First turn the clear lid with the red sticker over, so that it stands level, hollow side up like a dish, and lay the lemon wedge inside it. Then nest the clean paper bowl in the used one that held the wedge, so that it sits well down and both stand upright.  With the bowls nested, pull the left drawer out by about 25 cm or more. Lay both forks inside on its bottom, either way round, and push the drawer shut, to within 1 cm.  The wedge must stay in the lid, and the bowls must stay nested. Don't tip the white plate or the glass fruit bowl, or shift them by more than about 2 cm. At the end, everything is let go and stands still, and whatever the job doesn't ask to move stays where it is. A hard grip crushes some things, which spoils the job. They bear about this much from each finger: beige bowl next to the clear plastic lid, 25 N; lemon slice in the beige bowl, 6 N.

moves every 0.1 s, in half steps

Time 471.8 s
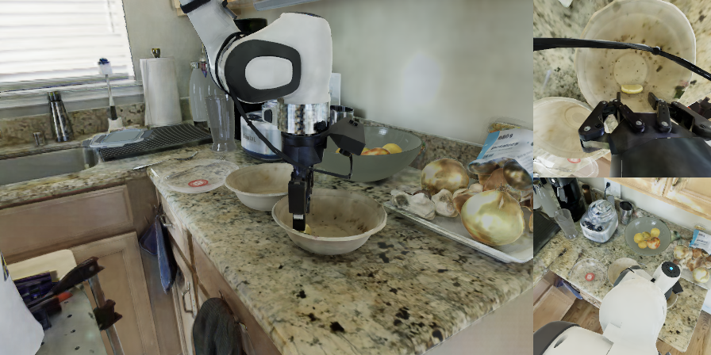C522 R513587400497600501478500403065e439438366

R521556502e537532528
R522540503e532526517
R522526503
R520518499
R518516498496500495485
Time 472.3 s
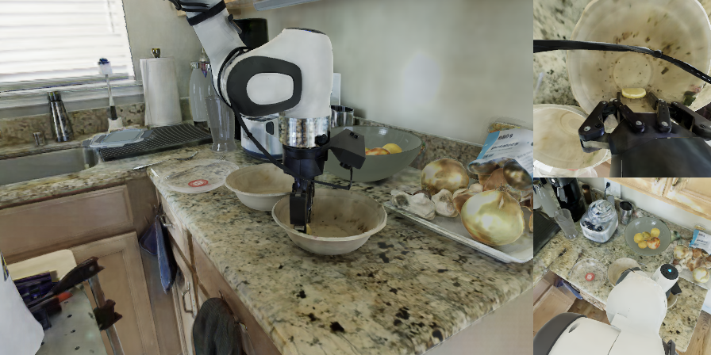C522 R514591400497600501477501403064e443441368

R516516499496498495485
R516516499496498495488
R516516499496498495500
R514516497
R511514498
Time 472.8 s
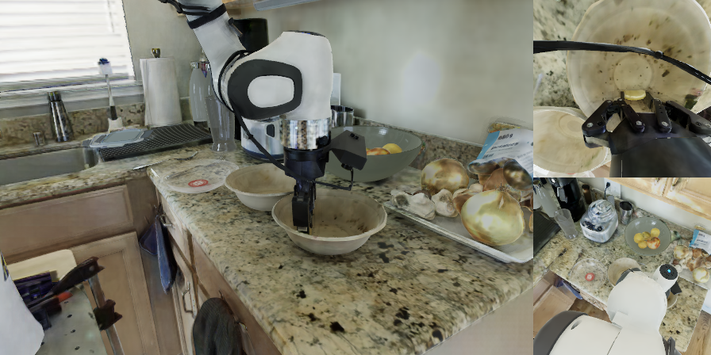C522 R515592400499600500479500402050e443441369

R507508500
R504504501
hold
hold
hold
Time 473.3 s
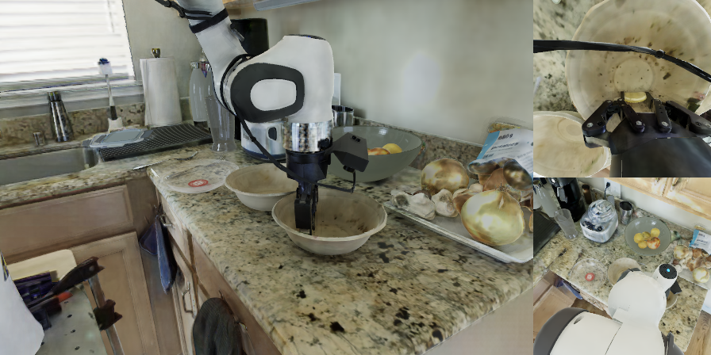C522 R516593400500600500478500402050e444442369

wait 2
R498486499
R498474499
R498440499
R496406499
R491378499
R483362500
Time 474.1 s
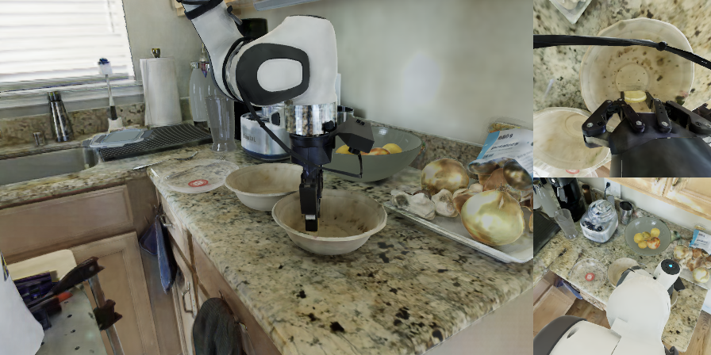C522 R519584400502600498478499402050e441439366

R477392501
R472430498503502507500
R470466494501500506500
R471490492
R473496494
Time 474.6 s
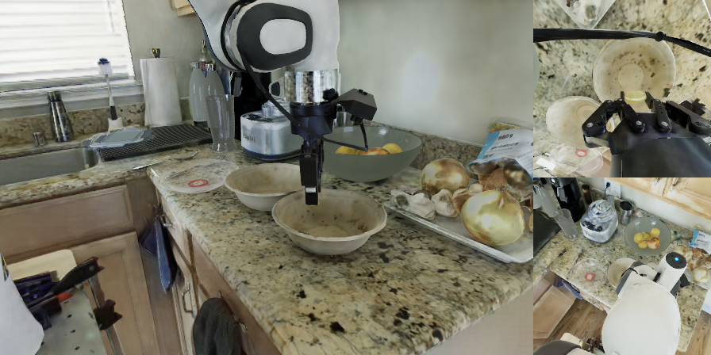C522 R519574401501600500478500402050e436434359

R475494495
R481492496
R487490498
R494490498
R498492499
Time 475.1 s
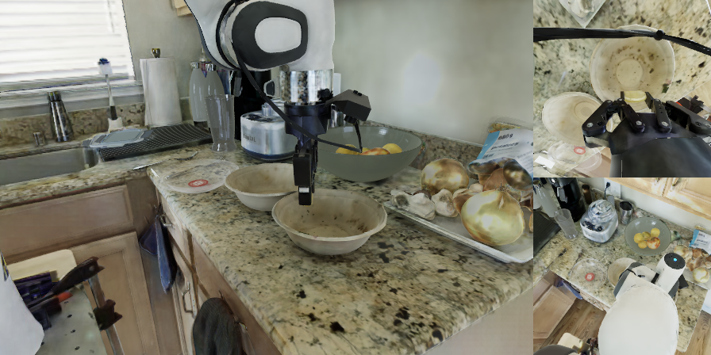C522 R516573400500600499478499402050e435433359

R500496500
hold
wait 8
R484494520
R466484540
R448482559
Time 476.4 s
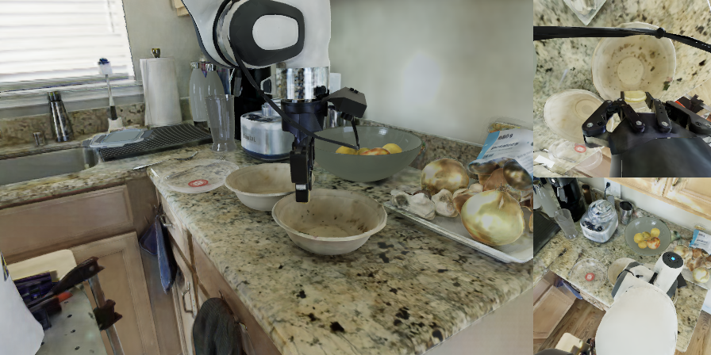C522 R514572403500600499479499402050e434433358

R435478570
R430482571
R428486567
R428490562
R429494561
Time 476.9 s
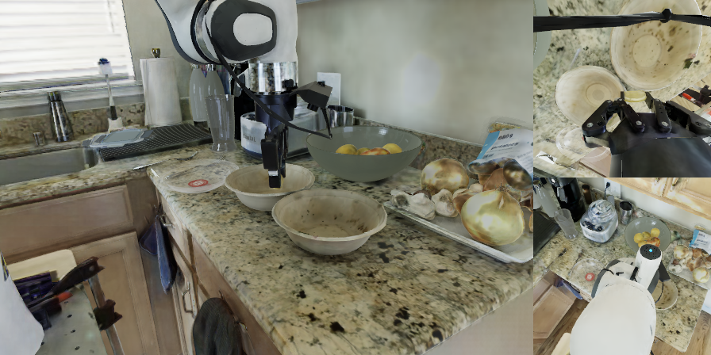C522 R502571417500600499479499402050e430432359

R431494562
R431496562
R432496565
R433496566
R437496568
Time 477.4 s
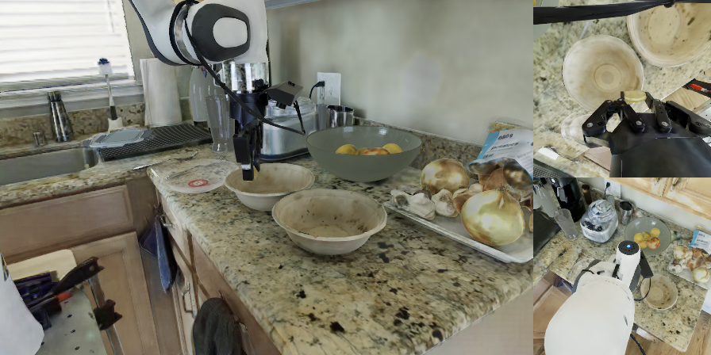C522 R488571429499600499479499402050e427432362

R440496570
R443496570
R444498571
R446502572
R445506574
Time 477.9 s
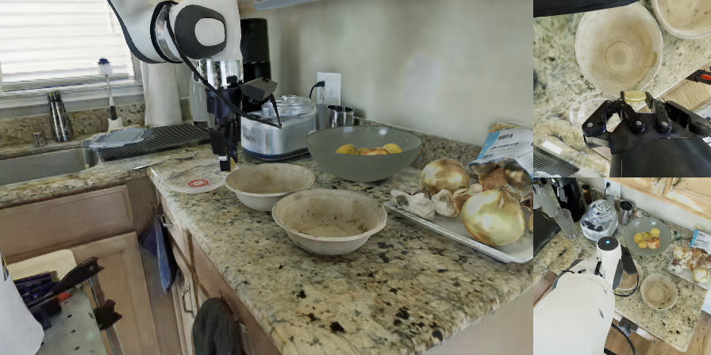C522 R477570440499600500479500402050e424432363

R447508575
R445510577
R445512577
R445514577
R445520577
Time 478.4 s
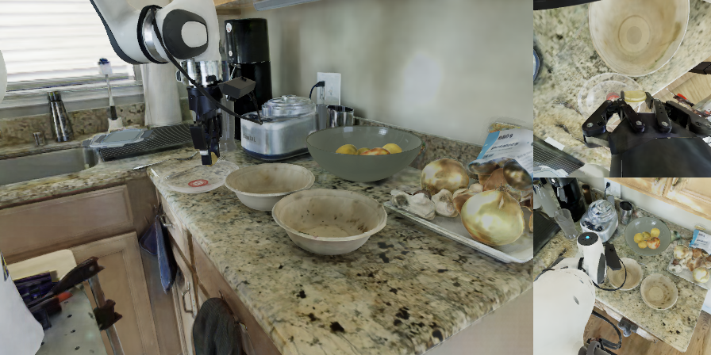C522 R463571454500600500479500402050e421435370

R448526576
R452544571
R458556566
R473552550e509536554
R482556544e511538551
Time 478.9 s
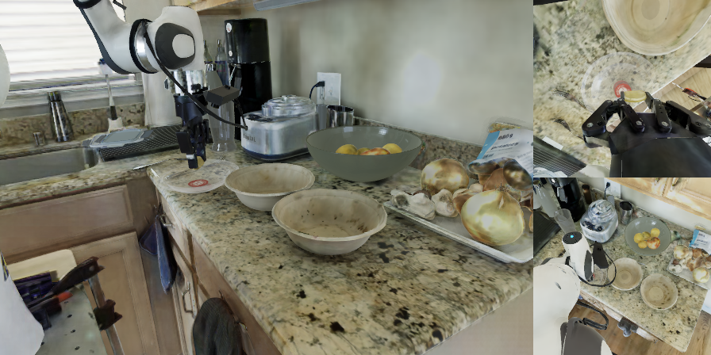C522 R453577464500600499480499402050e420439377

R491554538
R496550534
R499546530
R502542526
R505538521
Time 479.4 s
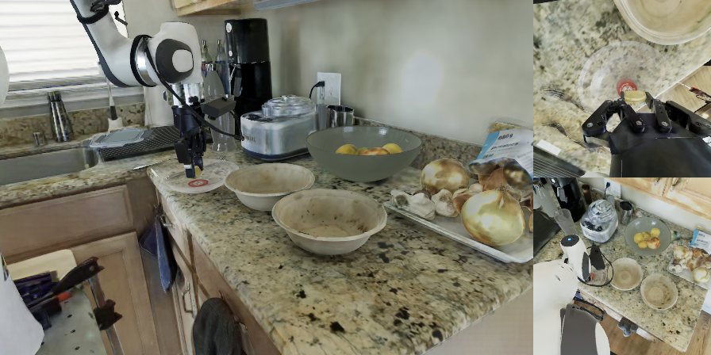C522 R451583467500600498480498402050e420443383

R508534517
R509532516
R506530516
R506530516504504501500
R506526516504504501500
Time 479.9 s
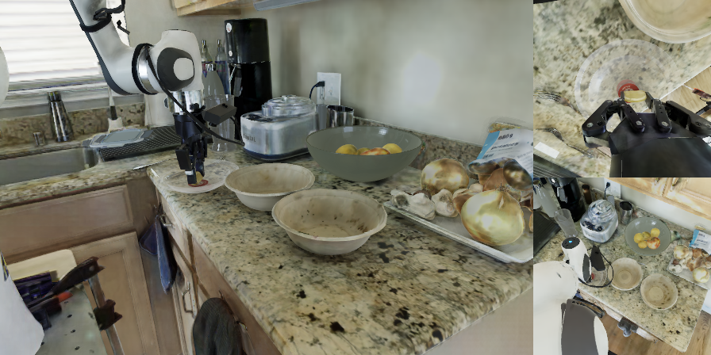C522 R451588467500600498480498402050e420445385

R504520515503504502500
R504514515503504502500
R504510515503504502500
R504510515503504502500
R504510512503504502500
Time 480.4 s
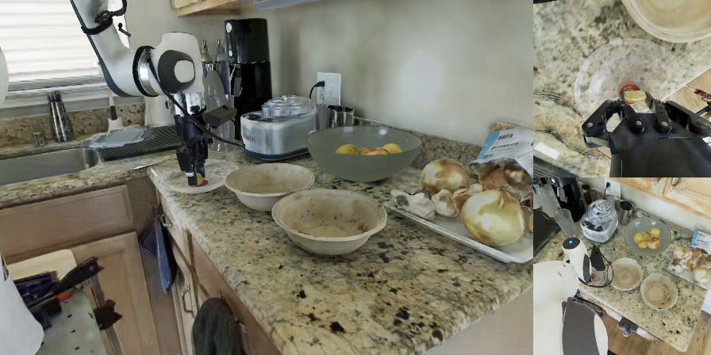C522 R451589468500600498479498402050e421446386

R505510511
R502508508
R501506506
R498502503
hold
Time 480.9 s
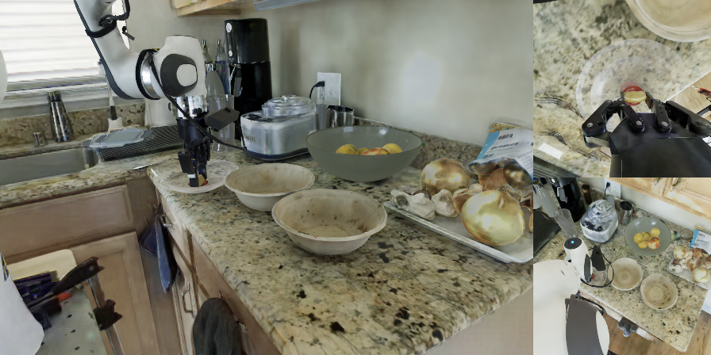C522 R452590469500600499477499403050e422447387

hold
hold
hold
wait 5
R499498497500500500514
R499498497500500500514
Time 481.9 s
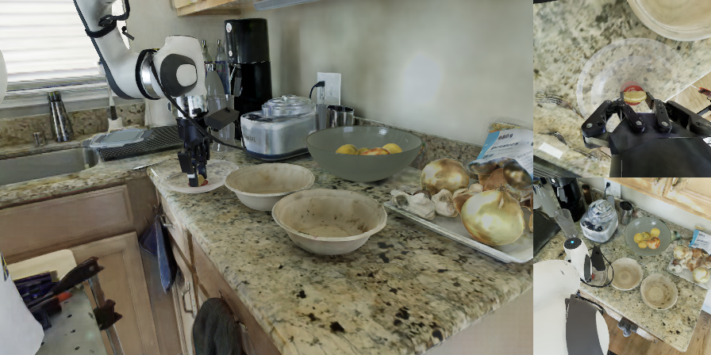C522 R452590469499600499477499403057e422447387

R499498497500500500511
hold
hold
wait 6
R499482497
R499468497
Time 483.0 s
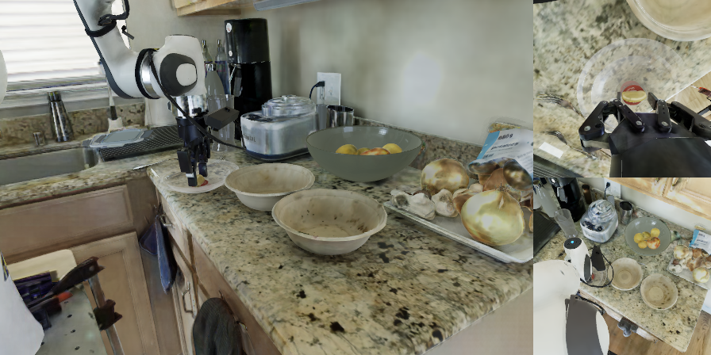C522 R452589469499600500477499403064e421446386

R505426489503506495466
R507390478505512493466
R511398459511524488468
R515418442514534483478
R517452429516540480488
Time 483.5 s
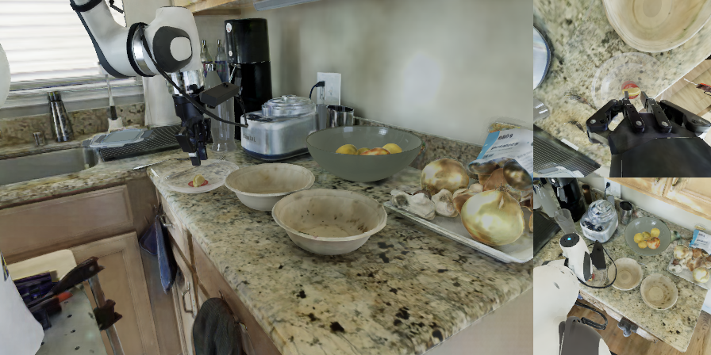C522 R455576468504600506470507405033e419439377

R519478426520544477500
R518490428521546476500
R517492432523546477500
R516488438525546478500
R515484442526546479500
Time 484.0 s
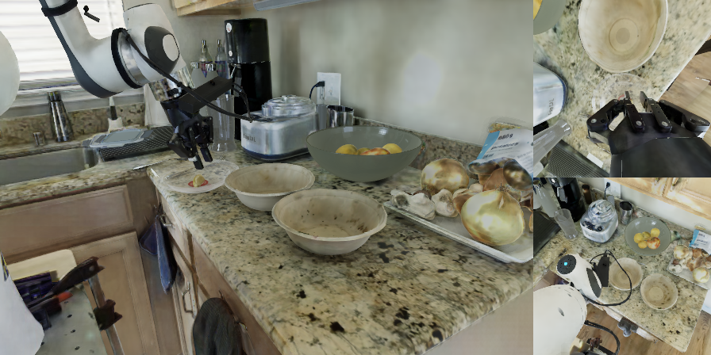C522 R460573454524596516446527420030e416433367

R518482445525546481500
R518482449525544481500
R515484464519534486500
R520484467520534485500
R527482468522538481500
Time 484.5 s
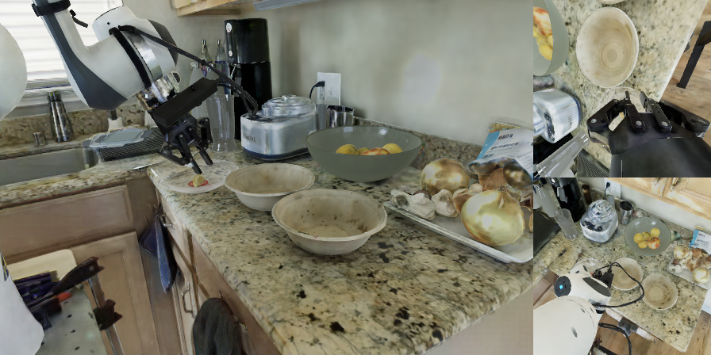C522 R462572444537591520433541438030e416430360

R536482462523544477500
R543482459525546474500
R539480475519534479500
R539486485520534477500
R543492493519534476500
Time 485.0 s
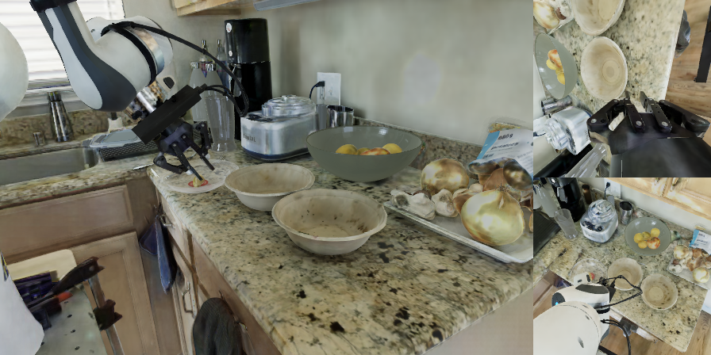C522 R464573436549585520426553459030e417429357

R544494496519530476500
R541500504515524479500
R540504513512520479500
R541506518511516481500
R540506523509514480500e478518550
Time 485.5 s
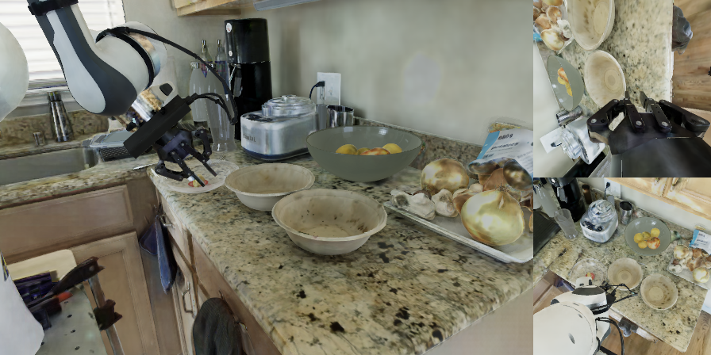C522 R466575433556581518423559474030e415430359

R542506527510514478500
R543504529509512480500
R541500528508508481500
R542496527506504485500
R541492525505502486500
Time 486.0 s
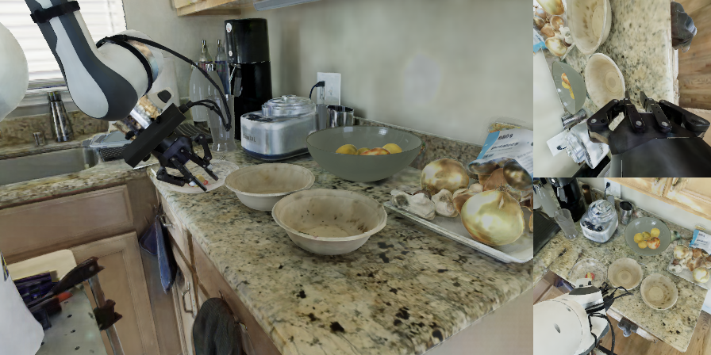C522 R466577434560578517424562479030e413431364

R538490526505502486500
R536488525505502486500
R534488525503502488500
R529492522502500489500
R520496516503500492500
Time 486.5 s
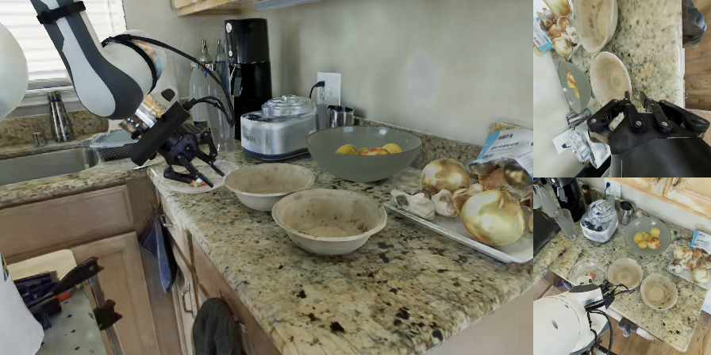C522 R470576436563575518427566481030e412432365

R512498508
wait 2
R497500498
R497498498
R497498498
R498498496
R498498496
R497498498
R498498496
R498498496
R507510500
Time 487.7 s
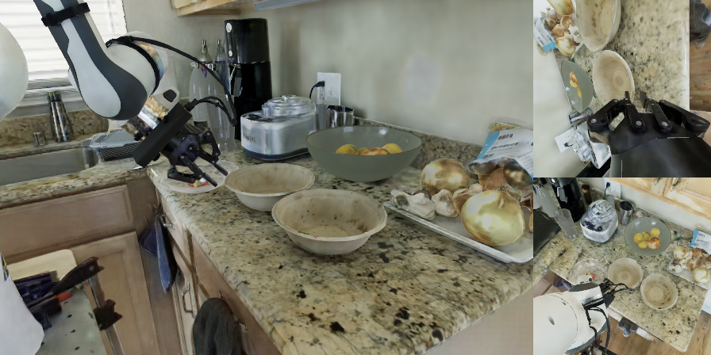C522 R472576437565574518428567481030e412433367

R518520502
R525532505
R533544508
R531546514
R530546516
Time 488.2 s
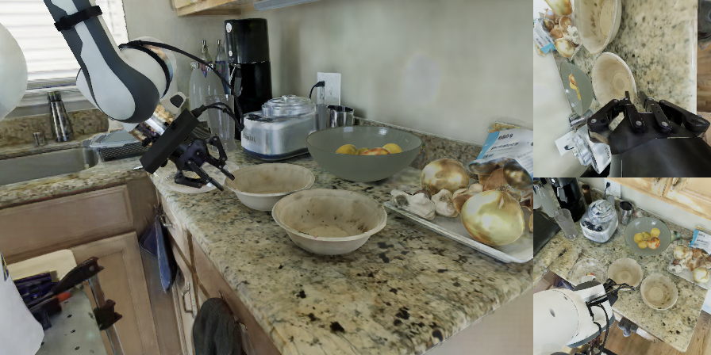C522 R475579436565574518429568482030e411434371

R522540517
R516536518
R509528516
R505522513
R502516511
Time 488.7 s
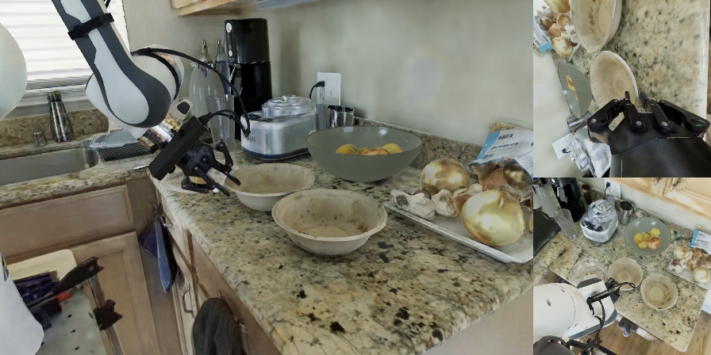C522 R478582438566573518429568482030e410438377

R500514510
R502512508498498503480
R500512507498498503480
R501512506498500503483
R501510506498500503492
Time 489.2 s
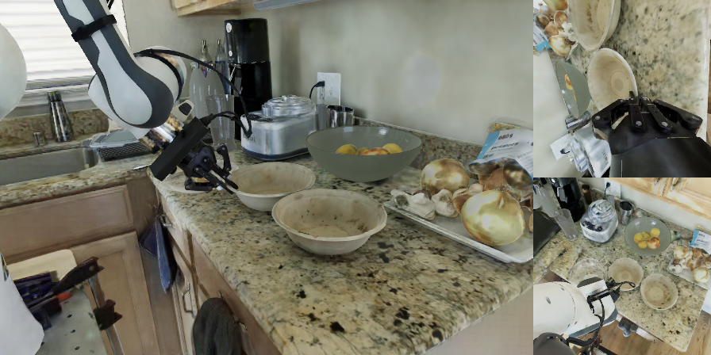C522 R478583439565574518428567481010e410439378

R501506503
hold
hold
hold
hold
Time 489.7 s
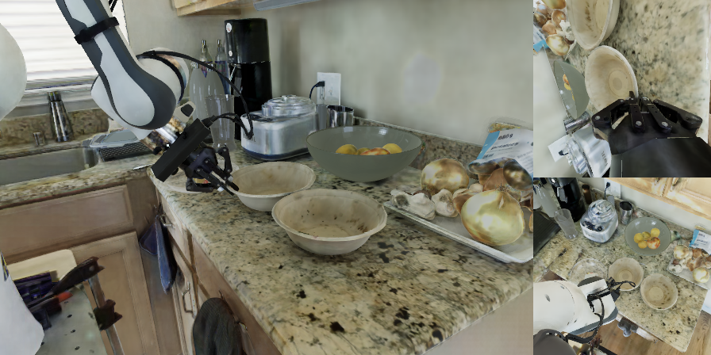C522 R479584439564575518428566481010e410440379

hold
hold
R504488501
R511478502
R511440502
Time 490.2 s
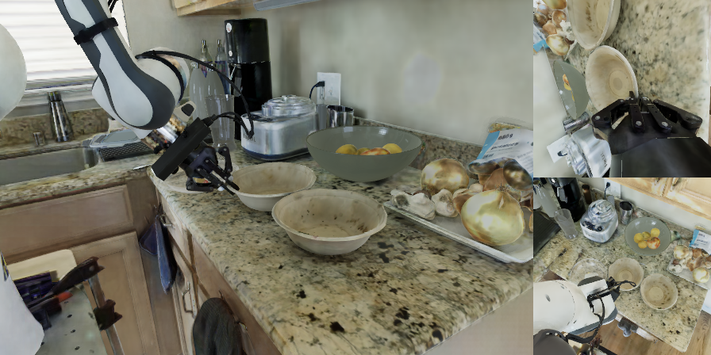C522 R479584439564575517428566480010e410439378

R509404501
R504372498
R498356489
R487390479
R482430473
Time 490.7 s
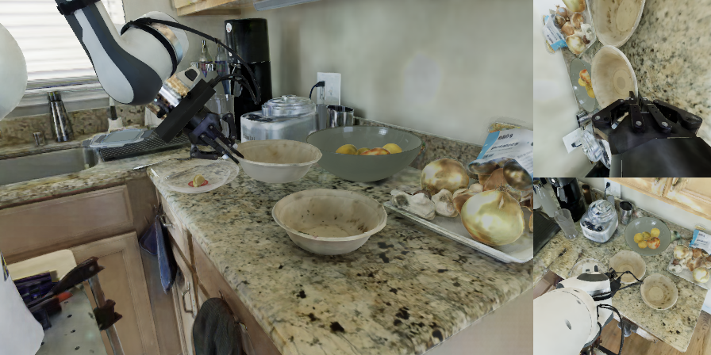C522 R482565442564575518428567481010e415431363

R480468472
R485488475
R490496483
R495496487
R496494492
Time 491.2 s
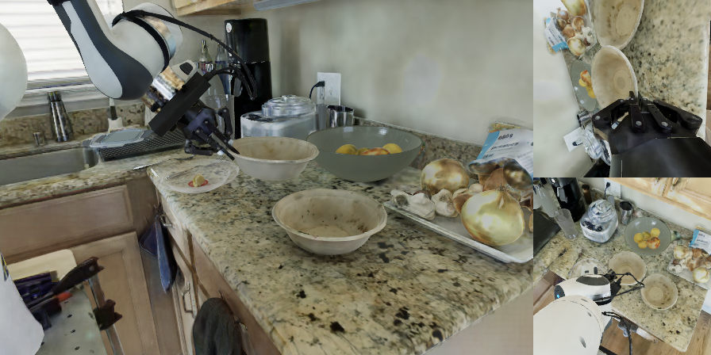C522 R480564440563575517427566480010e418429357

R498494496
R499494497
R501496498
hold
hold
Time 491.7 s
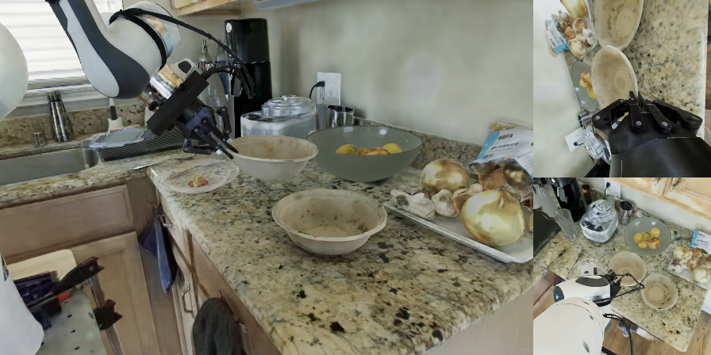C522 R480563439564575517427566481010e418428355

hold
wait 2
R519500479499510497500
R538498455499522497500
R553498437500534500500
R558498426502540501500
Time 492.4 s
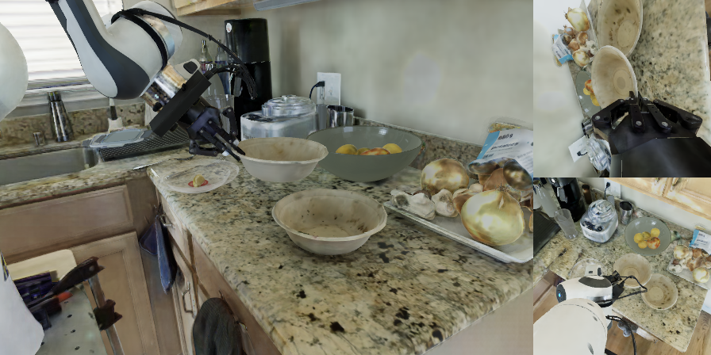C522 R485563433567574510427567487010e419428354

R559496424503542502500
R560496422503542502500
R560496422503542502500
R559496424504542501500
R559496424504542501500
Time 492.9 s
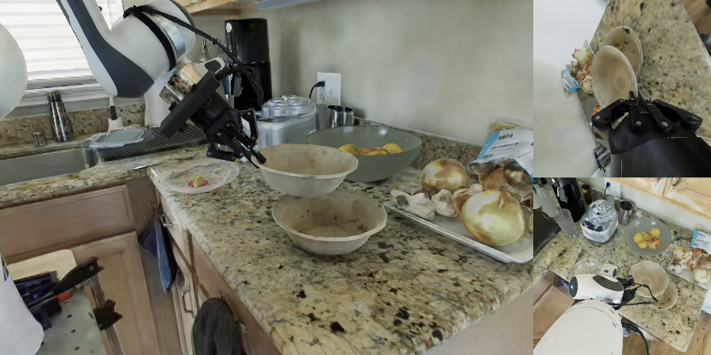C522 R496562419567574492426567506010e421428352

R561496425504542501500
R559510431506540499500
R555522441506536499500
R544524460504528498500
R532538481502518497500
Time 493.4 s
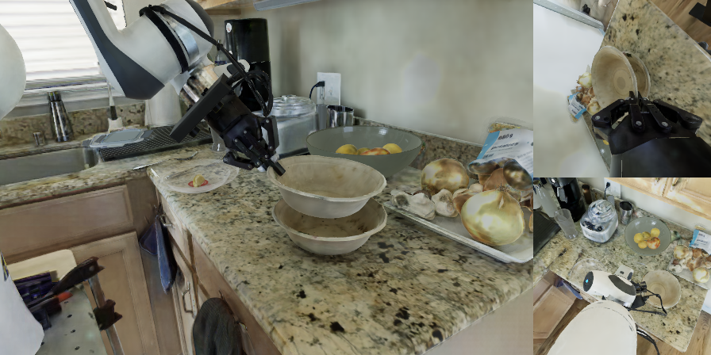C522 R504564405562575478428566522010e422428352

R522544500503510495500
R519548511503506495500
R520546514503504495500
R521536515503504495500e492526569
R521532515503502495500e495524560
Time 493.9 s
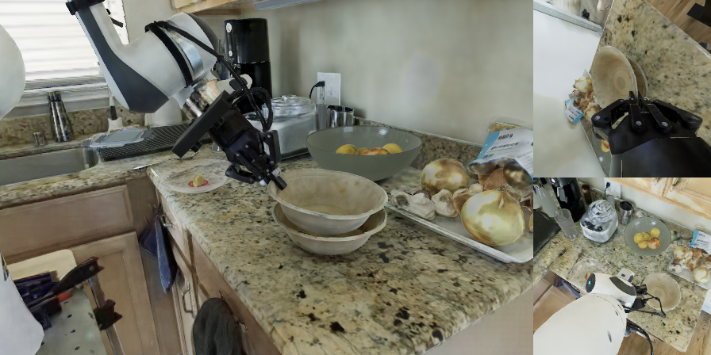C522 R504570404562575476429566523010e420431361

R519530515505502496500
R518526517505502496500
R516528516505502496500
R516528516
R516528516
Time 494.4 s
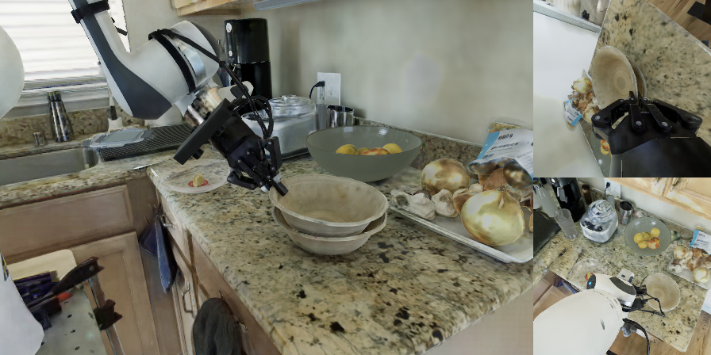C522 R505573404562575476429567524010e420432365

R516522516
R516518516
R514514515
R514512515
R513512513
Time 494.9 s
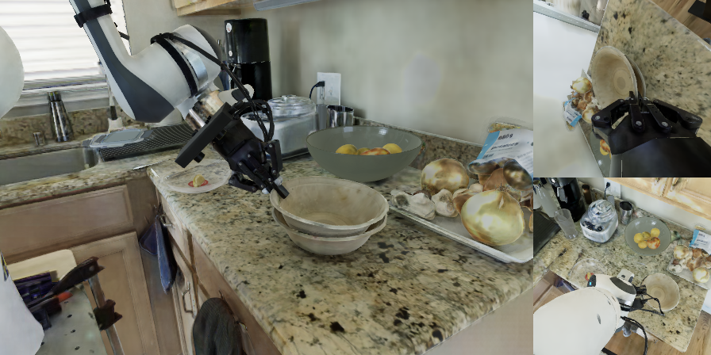C522 R505574405562574476430567525010e420433367

R511510512
R509508508
R505506506
R503502502
hold
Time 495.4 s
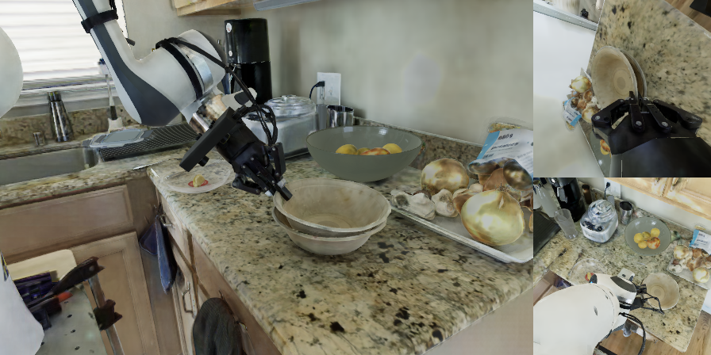C522 R507576406563574477431567525010e420435371

hold
R498496499
R498496499
R498496499
R498496499
R498496499
R498496499
R498496499
R497496498501500503506
R497498498501500503506
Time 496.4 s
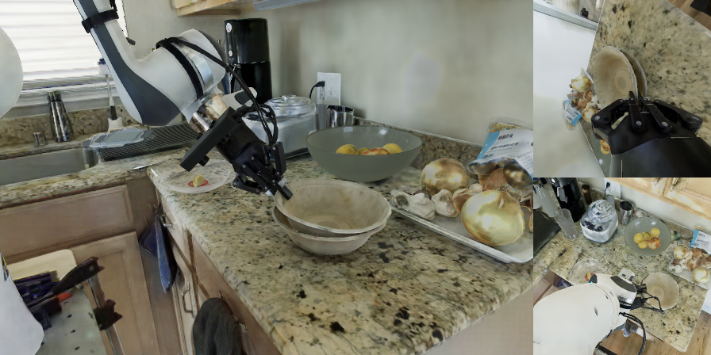C522 R507576406563574477431567526013e420435370

R498498496499500502505
R498500496
R496502495
R496502495
R496502495
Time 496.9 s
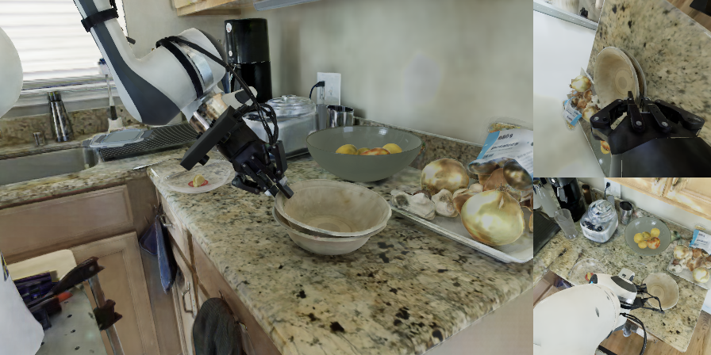C522 R507576406563574477430567525016e420435370

R498500496
hold
hold
R493492503
R488484504
R481478506
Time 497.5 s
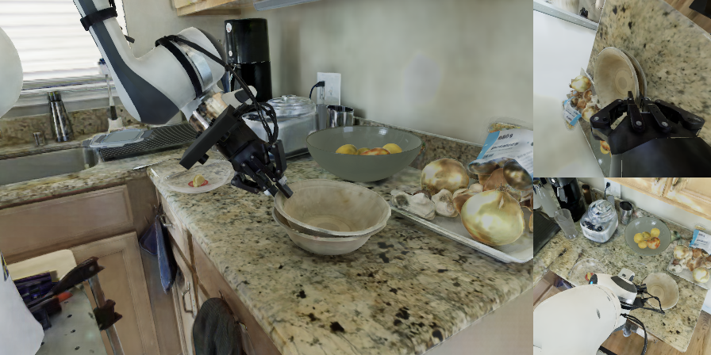C522 R506575406563575477430567525016e420434368

R476474508
R440452520501498498524
R411432531501496496524
R393442536502490494522
R386462536503486492513
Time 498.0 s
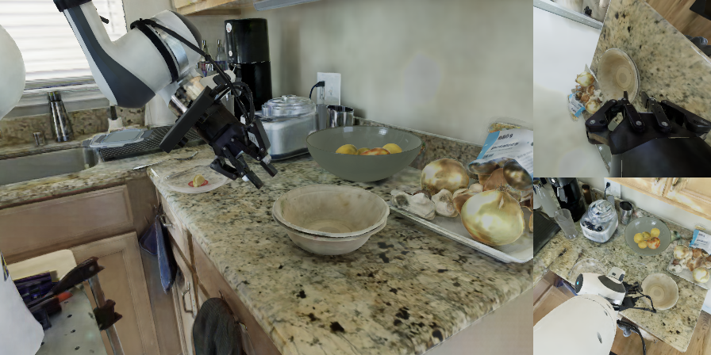C522 R496567411565573479430569522038e419430358

R390484529504484491500
R400498526503482488500
R408504529504482483500
R411504531505480482500
R414504533505480482500
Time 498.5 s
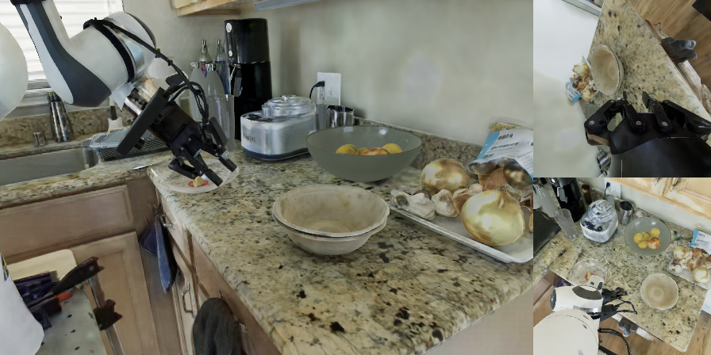C522 R477567415570570487431571513040e418428352

R413504535505480482500
R415502536505480482500
R415502536506480480500
R415504536506480480500
R416508537506480480500
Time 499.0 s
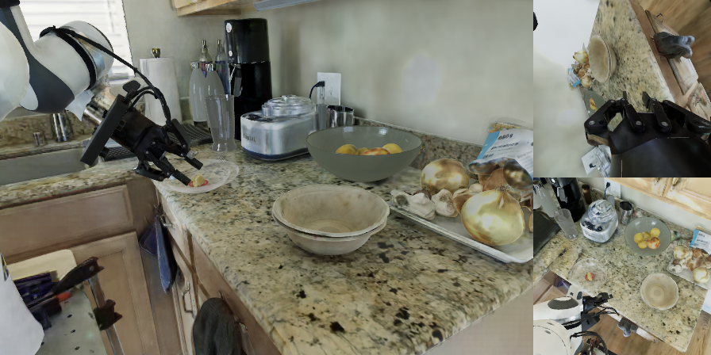C522 R460567421576565498435576505040e413428354

R417512540506480480500
R417518543506480480500
R418522546506480480500
R419526551506480480500
R422530561506480480500
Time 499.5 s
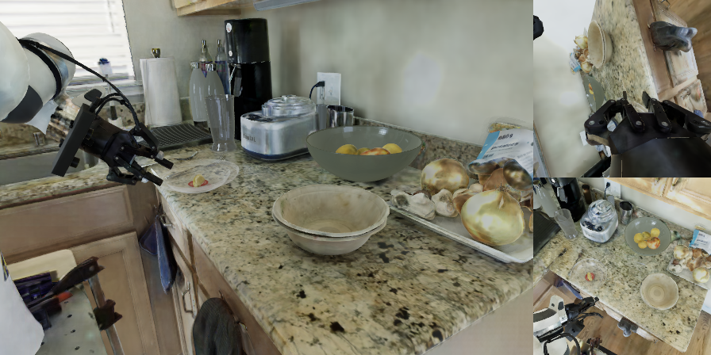C522 R444568427580559510441581497040e405429358

R424536565505480479500
R427542569505482479500
R428546570506482480500
R432552572506482480500e413562586
R435556574506482480500e415566585
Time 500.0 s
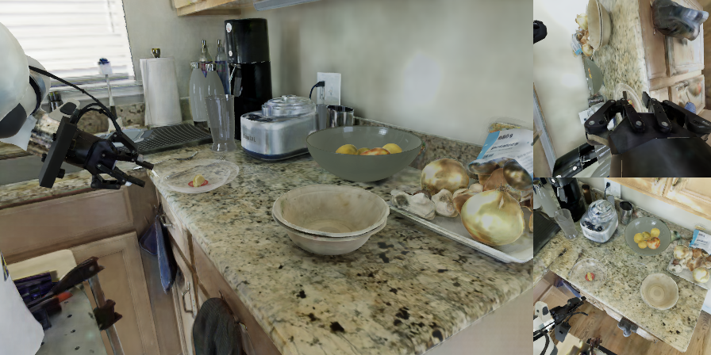C522 R431572437583552521449586491040e393435367

R438562576505482482500
R443566580507480483500
R445570584507480483500
R445570584507480483500
R442572581506478485500
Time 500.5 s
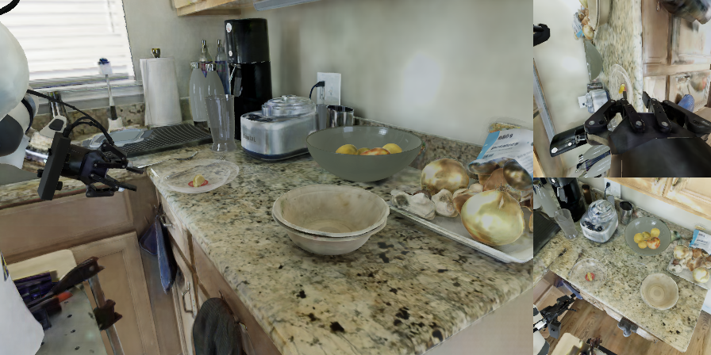C522 R421579449584545531457589486040e383444377

R438572581506478485500
R440578578506478485500
R441582576507478486500
R447592570507480486500
R454600568506482487500
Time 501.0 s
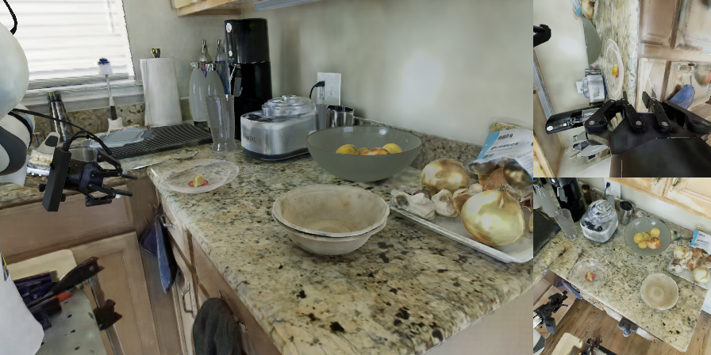C522 R412588462583539540465592482040e374455385

R461608561507486490500
R468614558506488492500
R475620551506492495500
R483626546505492496500
R489632541507494497500
